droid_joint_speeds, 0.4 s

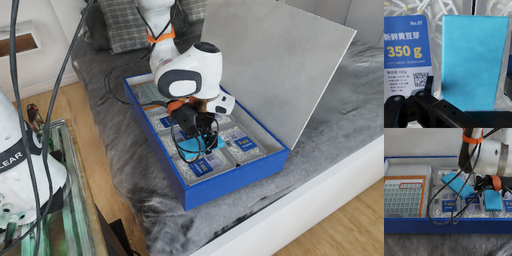R joints 14 50 1 -128 22 173 -10, 431 111 85, -11 5 -99, -5 100 6, 88. Camera 216 -453 682, 24 72 -65, 91 -40 -11

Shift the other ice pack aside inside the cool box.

[0.00, 0.00, 0.00, 0.00, 0.00, 0.00, 0.00, 0.00]
